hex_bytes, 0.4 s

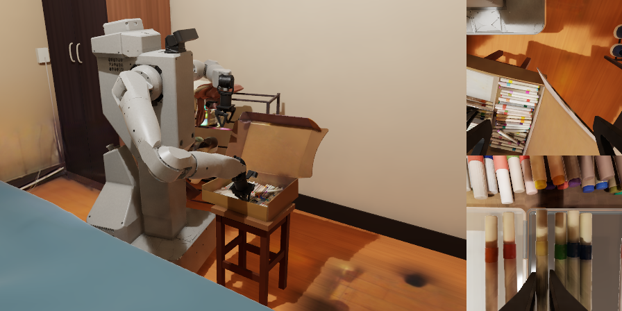R 61 857 1747, 23 92 31, 80 0 -60, 12. L -42 576 2059, -4 100 -3, 34 4 94, 89. Camera 877, 0 34 94, 100 0 0

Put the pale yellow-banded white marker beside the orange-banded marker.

82581E7868087FF7F9FFF800800800800800800033
